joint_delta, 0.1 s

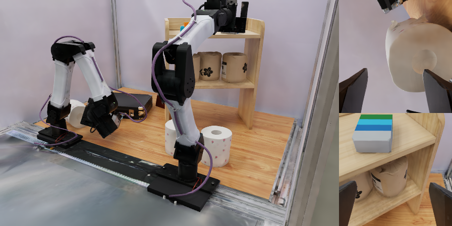R joints 1 63 82 -19 -1 1, 357 -297 470, 100 3 0, 3 -100 -1, 88. L joints -77 108 40 -77 -54 -37, 138 257 93, 69 63 -36, -51 7 -86, 65. Camera -668 -616 553, 80 45 -38, 49 -87 0

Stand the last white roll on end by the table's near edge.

R500500500500500500501 L508494490523492520501
